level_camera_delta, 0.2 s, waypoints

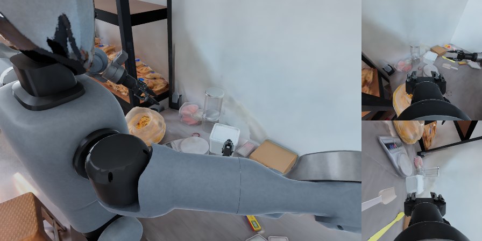R 199 637 680, 28 28 92, 17 -96 24, 60. L -97 523 855, 73 66 15, 20 0 -98, 63. Camera 787, 1 60 80, 100 -1 0

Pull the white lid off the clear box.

R483495516496494491490 L500500500500500500498
